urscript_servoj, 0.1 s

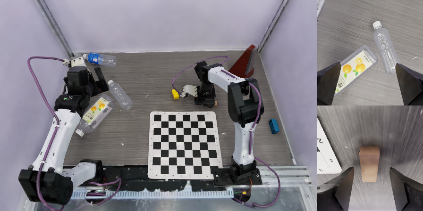R joints 16 120 88 -58 1 -71, 374 -229 21, 0 -1 -100, 100 -4 0, 57. L joints -6 63 61 -32 -16 -17, 330 306 242, 82 18 -54, 28 -95 11, 89. Camera -178 5 949, 50 3 -87, 0 -100 -3
servoj([0.2873, 2.1026, 1.5364, -1.0107, 0.0096, -1.2431]) # right
rq_move(92) # right
servoj([-0.1065, 1.0996, 1.0651, -0.5519, -0.2713, -0.2954]) # left
rq_move(0) # left

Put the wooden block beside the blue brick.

servoj([0.2851, 2.1036, 1.5061, -0.9833, 0.0095, -1.2244]) # right
rq_move(90) # right
